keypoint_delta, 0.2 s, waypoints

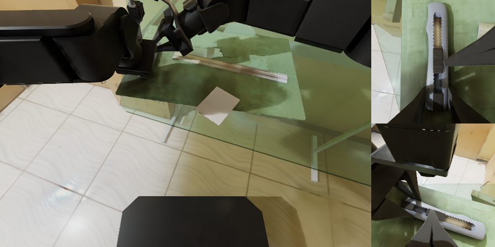R -82 264 369, -85 50 -14, -15 1 99, 0. L -107 296 326, 8 89 45, 99 0 -17, 30. Base. Camera 312, 0 87 50, 100 0 0

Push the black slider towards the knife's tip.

R497505499500500501500500501 L499498501471500505529500495 B500500500
